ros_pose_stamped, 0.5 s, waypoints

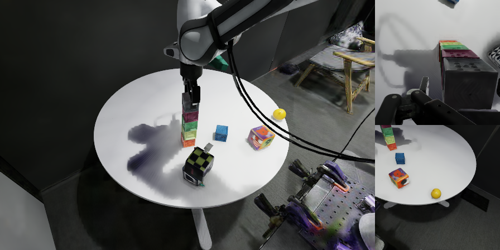R 662 120 244, 1 0 -100, -91 42 -1, 88. Camera 228 486 687, 55 -45 -71, -62 -78 1
pose: {position: {x: 0.6616, y: 0.1196, z: 0.2441}, orientation: {x: -0.538, y: 0.843, z: -0.003, w: 0.003}}
gripper: {position: 0.0882}

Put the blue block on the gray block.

pose: {position: {x: 0.6386, y: 0.0737, z: 0.2936}, orientation: {x: -0.507, y: 0.862, z: 0.000, w: 0.001}}
gripper: {position: 0.0879}
